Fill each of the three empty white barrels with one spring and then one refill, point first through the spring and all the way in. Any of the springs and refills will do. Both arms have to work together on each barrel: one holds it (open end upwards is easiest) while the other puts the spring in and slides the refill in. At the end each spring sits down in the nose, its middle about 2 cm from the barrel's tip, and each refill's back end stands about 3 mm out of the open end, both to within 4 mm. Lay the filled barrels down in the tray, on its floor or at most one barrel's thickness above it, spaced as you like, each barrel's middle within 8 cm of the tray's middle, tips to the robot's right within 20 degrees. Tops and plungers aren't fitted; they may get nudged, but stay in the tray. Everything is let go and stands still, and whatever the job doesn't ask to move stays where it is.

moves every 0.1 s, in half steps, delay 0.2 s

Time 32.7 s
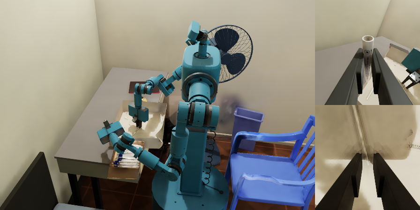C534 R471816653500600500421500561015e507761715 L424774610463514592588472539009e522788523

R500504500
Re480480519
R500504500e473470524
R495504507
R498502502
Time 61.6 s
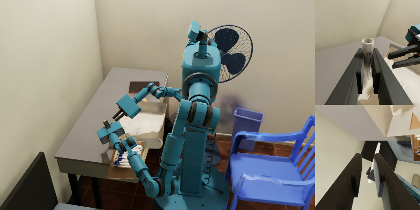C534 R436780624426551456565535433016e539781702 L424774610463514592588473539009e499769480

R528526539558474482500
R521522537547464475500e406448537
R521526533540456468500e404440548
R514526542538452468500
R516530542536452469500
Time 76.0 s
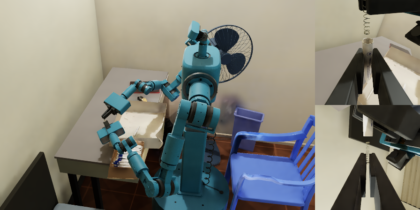C534 R422760603437534430576508435004e516768707 L424774610463514592588473539009e499769480

R502506502
R503512504
R503516506
R503516506e497498521
R503516506e493496523
R501516506
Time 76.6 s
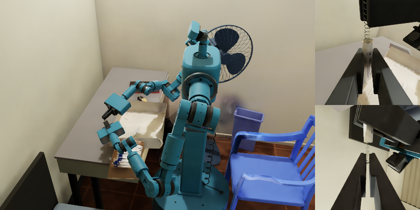C534 R423762604437533430576508435004e517769708 L424774610463514592588473539009e499769480

R500508502
hold
hold
hold
R500500500500500500514
R500500500500500500511
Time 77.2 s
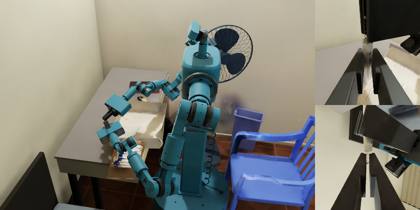C534 R423764605437533430576508435004e516769711 L424774610463514592588473539009e499769480

hold
hold
hold
hold
hold
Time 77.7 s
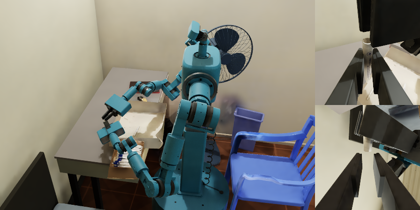C534 R423764605437533430576508435015e516769711 L424774610463514592588473539009e499769480

hold
R510494511
R519488520
R533486534512506500500e500500526
R545490546522510501500e497498523
R541524535541512502500
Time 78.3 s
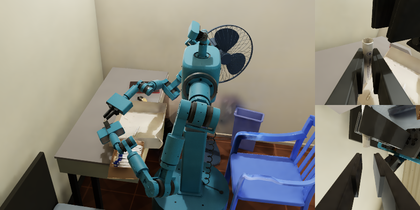C534 R426762608436535431575509435015e517769712 L424774610463514592588473539009e499769480

R534554524555516502500
R533564518554496494500
R535570519552476483500
R526562527543466476500
R523560521532458471500
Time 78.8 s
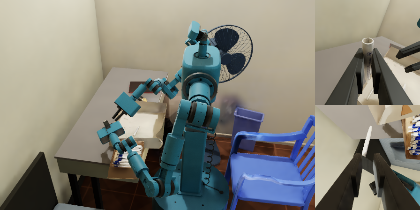C534 R437774616436562455574535443015e512765711 L424774610463514592588473539009e499769480

R520564527530456471500e446438530
R523568531528456470500e454444515
R523574535526456470500
R527582535524454470500
R522582529519462475500
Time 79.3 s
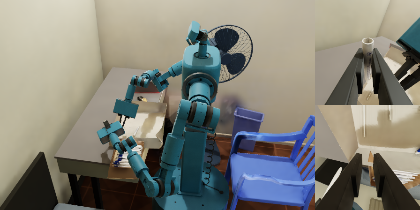C534 R445794624476589460597522490015e498750716 L424774610463514592588473539009e499769480

R521576517515470480500e498496456
R511556505509484489500e507508461
R503538494
R503518494
R502504498
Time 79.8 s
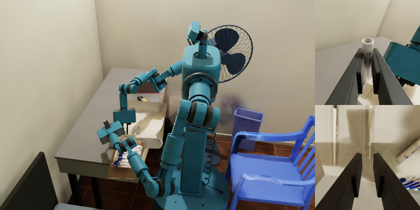C534 R450813629503596471598503519015e495746709 L424774610463514592588473539009e499769480

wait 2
R502500498
R501502496500498500500
hold
R500502498
R502504498
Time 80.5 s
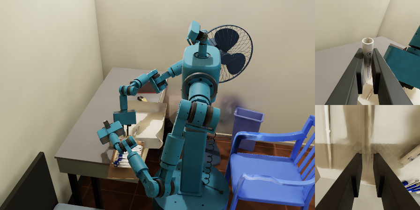C534 R451815629503596471598503520015e496747708 L424774610463514592588473539009e499769480

hold
R502502498
R502502498500498500500
hold
R500502498
R499502496
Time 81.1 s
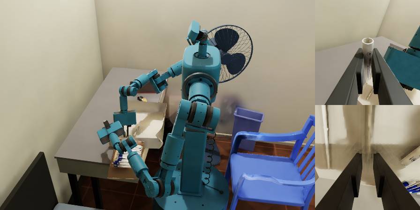C534 R451816628503596471598503520015e496747708 L424774610463514592588473539009e499769480

R502502498
R502502498
R500504500
R500504500
R502504500
R500504500
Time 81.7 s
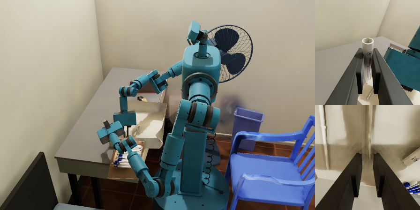C534 R451816628503596471598503520015e496748707 L424774610463514592588473539009e499769480

R500504500
R500500500
R500500500
R500500502
hold
R502500500500500500495
R500500500500500500495
R500500500500500500495
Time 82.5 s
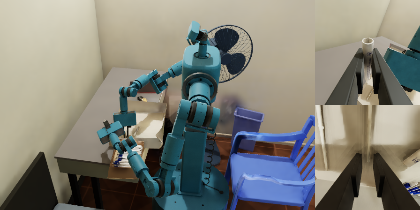C534 R451817627504596471598503520014e497748707 L424774610463514592588473539009e499769480

R500500500500500500495
R500500500500500500495
hold
hold
hold
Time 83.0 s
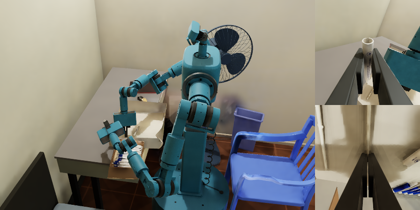C534 R451817627503596471598503521001e496748707 L424774610463514592588473539009e499769480

R500486502
R501474504
R494442503496502503500
R490414501492506503500
R481396491483512508500
R473384480476518514500
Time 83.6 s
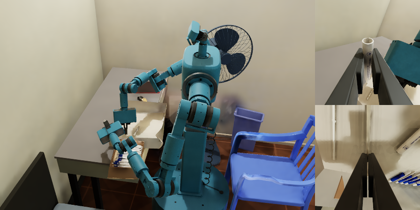C534 R451808627502595469598504519001e495746710 L424774610463514592588473539009e499769480

R470386474470522514500e509516521
R467390468466522515500e516526512
R471394464464524515500
R469398464462524515500
R467404464460524514500
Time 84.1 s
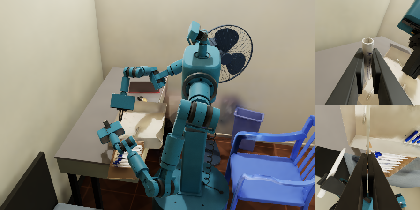C534 R443777621483583447598518497001e496748716 L424774610463514592588473539009e499769480

R467408464457526512500
R466416460455524512500
R464424461453524513500
R464434461451524513500
R466444458449524511500
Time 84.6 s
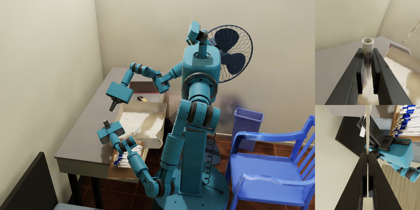C534 R432752611457551426590524464001e503757714 L424774610463514592588473539009e499769480

R466456458451522511500
R468464460453520511500e559540445
R475492467468514504500e536520467
R480516475484506502500
R488516488492504501500
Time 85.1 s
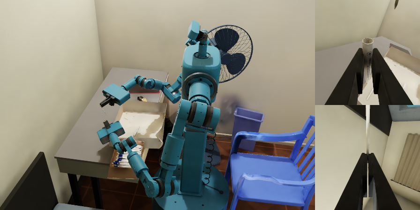C534 R422737601436509424577511437001e519770701 L424774610463514592588473539009e499769480

R497516496
R500508500e493498519
Re489496520
hold
hold
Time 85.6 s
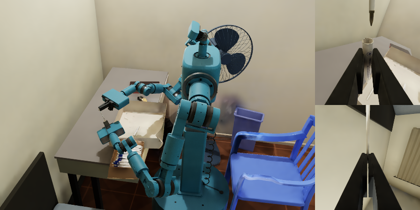C534 R420740597435505424576507435001e521771698 L424774610463514592588473539009e499769480

hold
hold
hold
R499506504498500500500
R497512508496500499500
R499516508
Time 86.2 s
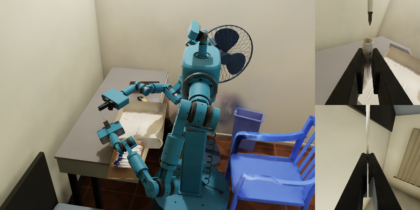C534 R420740598434504425575508435001e521771699 L424774610463514592588473539009e499769480

R501516508
R503518508e497502525
R503520506e497502525
R503530510
R506538511
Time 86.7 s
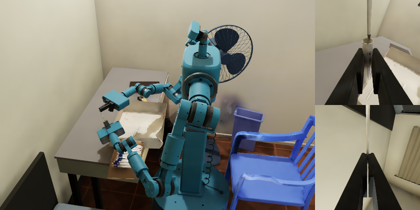C534 R420744600434503425575506435001e522773703 L424774610463514592588473539009e499769480

R506542513
R506540513
R506542513
R506542513
R506536511
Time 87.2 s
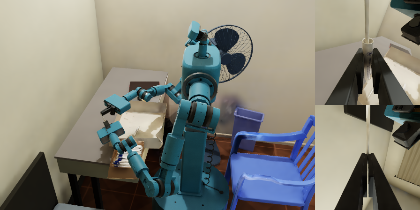C534 R422753603434503425575506435001e526775707 L424774610463514592588473539009e499769480

R505530509
R503516506
R500504502
hold
hold
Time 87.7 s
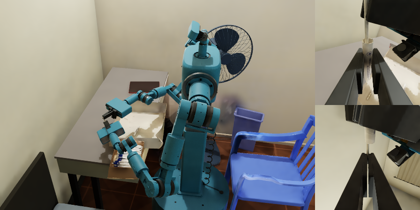C534 R423761605434504425575506435001e529777709 L424774610463514592588473539009e499769480

R500500500500500500513
R500500500500500500514
R500500500500500500506
hold
hold
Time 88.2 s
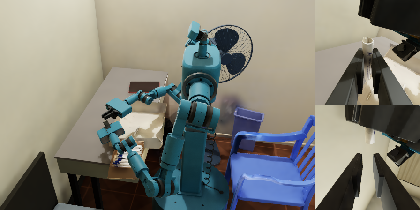C534 R423761605434504425575506435014e529777709 L424774610463514592588473539009e499769480

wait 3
R505496507
R512492512
R524482525
R531472534
R524478527
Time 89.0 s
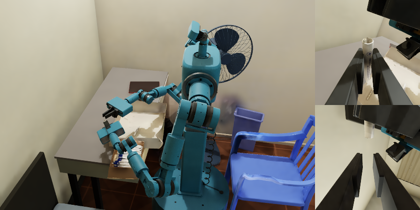C534 R425759607435503424576506435014e530778711 L424774610463514592588473539009e499769480

R517486518
R507494509
hold
hold
hold
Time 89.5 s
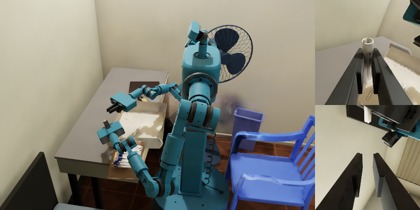C534 R430754612435503424576507435014e533780716 L424774610463514592588473539009e499769480

R503510504506504503495
R507520507513508504495
R516544516523514509495
R521562523534520513495
R529582530544526514495 L505504503499500492491
R533588532549530517500 L511508507497500482491
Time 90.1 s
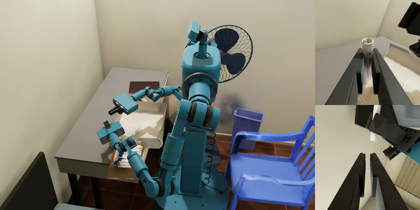C534 R431762615428510432569522430004e542783711 L424774610463514592588473539009e499769481

R535594533551530517500 L520514513497498464491
R539594533553528515500e606502437 L531522518497498448491
R546588538558522510500e574500478 L542528522495498434491e498516543
R553582543561516505507 L544532526494496426491e484508547
R559556548564502493500 L545532530490490427491
